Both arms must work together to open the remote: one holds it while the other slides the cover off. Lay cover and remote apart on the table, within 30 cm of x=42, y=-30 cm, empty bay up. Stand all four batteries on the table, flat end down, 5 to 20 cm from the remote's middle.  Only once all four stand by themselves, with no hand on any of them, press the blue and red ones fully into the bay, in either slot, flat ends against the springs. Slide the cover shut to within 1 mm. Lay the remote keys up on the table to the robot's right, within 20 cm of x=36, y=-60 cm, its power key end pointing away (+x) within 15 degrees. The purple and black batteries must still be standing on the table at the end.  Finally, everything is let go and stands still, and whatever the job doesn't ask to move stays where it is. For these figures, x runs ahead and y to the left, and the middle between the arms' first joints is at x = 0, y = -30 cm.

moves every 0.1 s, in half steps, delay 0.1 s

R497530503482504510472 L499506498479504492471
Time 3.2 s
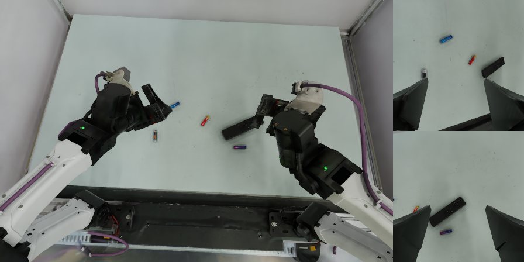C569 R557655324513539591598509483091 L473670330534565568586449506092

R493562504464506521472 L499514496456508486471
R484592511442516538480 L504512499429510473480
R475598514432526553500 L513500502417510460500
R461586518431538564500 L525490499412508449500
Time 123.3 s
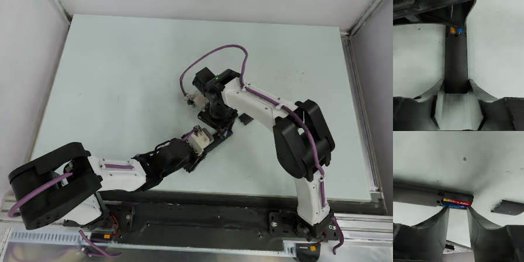C569 R528702326500600499562501579029 L507703311566555552562501421038

R493526504494498495500
R493524504
R493520504
R491520505
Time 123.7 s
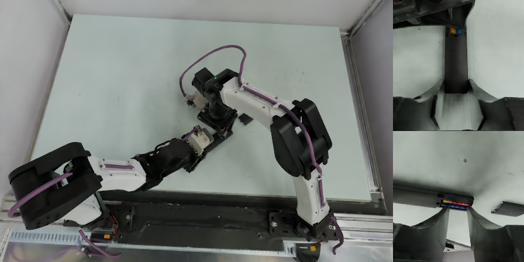C569 R528703326502600497562501579029 L507703311565555552562501421038

R493520504
R491520505
R491520505
R493520504
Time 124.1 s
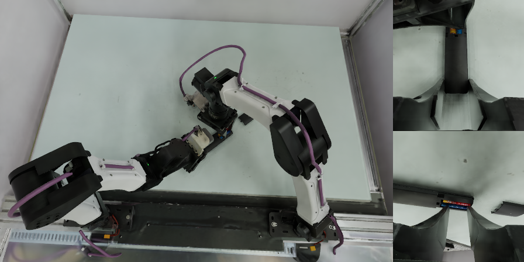C569 R528703326503600496562501579029 L507703311565555552562501421038

R493518504
R493518504
R493518504
R493518504
R493518504
R493518504
R498506501
R501492498
R507474502501510502500
R511456507502520501500
R524452518503550503500
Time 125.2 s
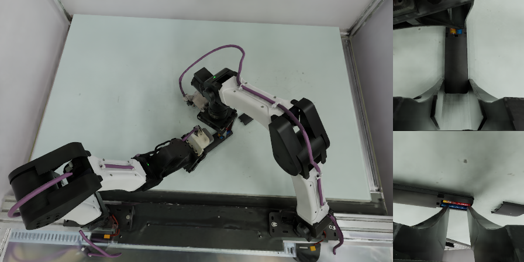C569 R528703326503600496562501579029 L507703311565555552562501421038

R535448527506576505500
R549456533506600507500
R554460534508610506500
R546460530509614508500
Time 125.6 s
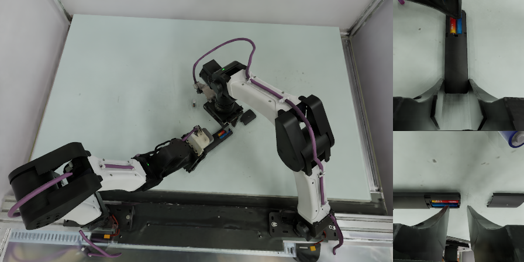C569 R533701331502600497586500551029 L507703311565555552562501421038

R539460526511612507500
R540460524511614509500
R543462525511614509500
R543464527509616510500
